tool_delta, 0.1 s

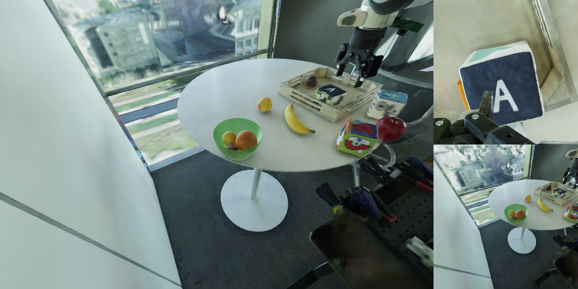R 437 315 585, 4 100 0, 17 -1 -98, 88. Camera 448, -6 71 70, 100 8 0

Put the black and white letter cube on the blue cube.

R491481504501497486500
